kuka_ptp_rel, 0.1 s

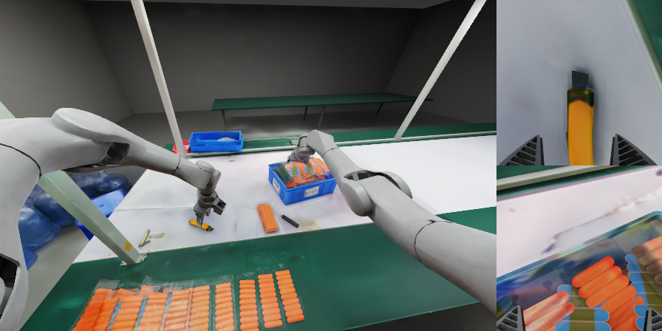R joints 4 -10 -18 -49 44 -51 -33, 847 -267 223, 69 -16 -71, -23 -97 1, 99. L joints -47 35 136 -99 -17 43 -47, 514 279 75, 10 27 -96, -94 33 0, 57. Base. Camera 54 24 733, 83 3 -56, 2 -100 -2

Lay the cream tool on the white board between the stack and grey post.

R: GRIP(100.4)
L: PTP_REL {A1 -0.54, A2 0.15, A3 0.02, A4 -0.36, A5 -0.02, A6 0.07, A7 -0.21}
L: GRIP(58.4)
